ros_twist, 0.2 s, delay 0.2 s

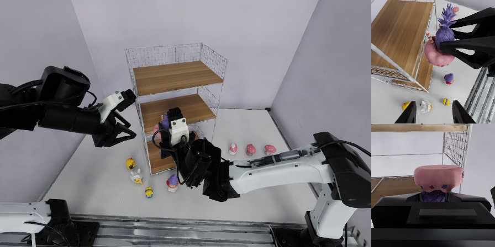R 215 77 333, 87 48 12, -48 88 0, 32. L 174 178 342, 45 -62 -64, -83 -55 -6, 41. Camera -162 16 672, 75 0 -66, 3 -100 2

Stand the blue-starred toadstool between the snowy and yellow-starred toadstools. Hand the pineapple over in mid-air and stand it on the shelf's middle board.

right_twist: {linear: {x: 0.107, y: 0.051, z: -0.035}, angular: {x: -0.01, y: 0.00, z: 0.00}}
right_gripper: {position: 0.000}
left_twist: {linear: {x: 0.018, y: 0.049, z: -0.012}, angular: {x: -0.01, y: 0.02, z: 0.18}}
left_gripper: {position: 0.042}
